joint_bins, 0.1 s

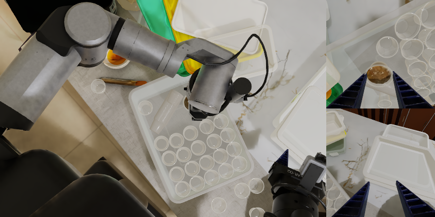R joints -6 -42 -4 -136 -37 73 -80, 430 -252 176, 76 21 -61, 33 -94 9, 55. L joints -86 32 -77 -81 83 81 68, 377 34 70, 0 0 -100, -74 -67 0, 53. Camera 204 -4 965, 11 10 -99, 68 -74 0

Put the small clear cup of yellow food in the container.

128 128 128 128 128 128 128 137 130 127 127 130 127 126 129 124
